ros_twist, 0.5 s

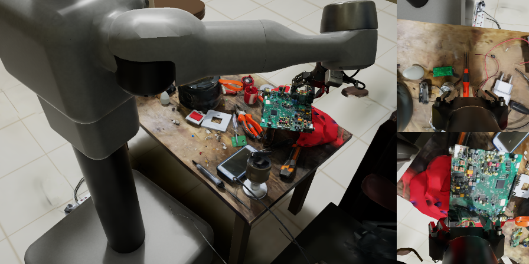R 608 -262 130, 16 32 -93, -56 81 18, 74. L 423 301 17, -5 -15 -99, -2 99 -15, 26. Camera -325 -591 947, 52 44 -73, 64 -77 0

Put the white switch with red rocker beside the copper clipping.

right_twist: {linear: {x: 0.000, y: 0.000, z: 0.000}, angular: {x: 0.00, y: 0.00, z: 0.00}}
right_gripper: {position: 0.033}
left_twist: {linear: {x: -0.024, y: -0.027, z: 0.067}, angular: {x: 0.01, y: -0.03, z: 0.00}}
left_gripper: {position: 0.026}
